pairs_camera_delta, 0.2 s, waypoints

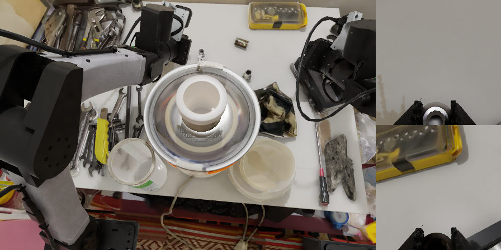R 315 -196 608, -6 -58 81, 95 22 23, 21. L -18 -234 665, 33 -47 82, 92 36 -16, 22. Camera 600, -4 -33 -94

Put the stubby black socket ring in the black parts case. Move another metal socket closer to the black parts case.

R: position x=-1 y=+0 z=+0 rotation rx=+0.3 ry=+0.0 rz=-0.8 grip=-6 | L: position x=+0 y=+0 z=+2 rotation rx=-0.3 ry=+0.0 rz=-0.1 grip=-7
